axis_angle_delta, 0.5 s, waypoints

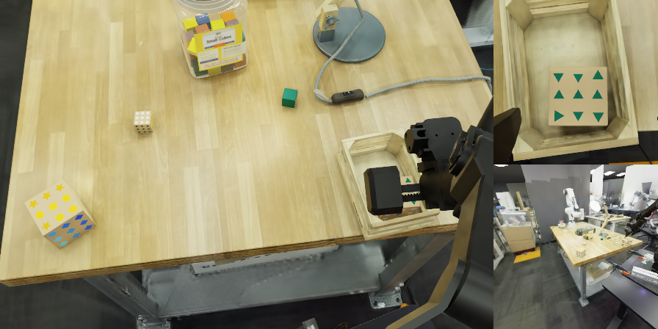R 318 -345 115, 40 -11 -91, -26 -96 0, 86. Camera 131 -24 743, 44 -14 -89, -35 -93 -3

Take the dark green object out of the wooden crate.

position: -0.6 -0.8 -0.8; rotation: 0.88 0.14 -0.46 0.9; gripper: 8.6
